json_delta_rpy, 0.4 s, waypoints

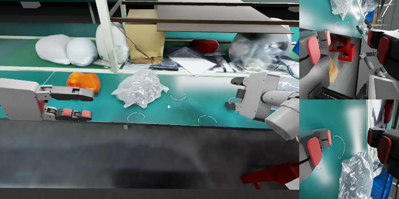R 699 -446 64, 75 -15 -65, 62 -20 76, 106. L 537 261 138, 18 -93 -32, 0 -32 95, 106. Base. Head 0 46. Camera 137 1 601, 69 0 -72, 1 -100 0

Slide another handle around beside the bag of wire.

{"right": {"position": {"x": -0.5, "y": -13.1, "z": -0.4}, "rotation": {"roll": 0.4, "pitch": -0.1, "yaw": -2.2}}}
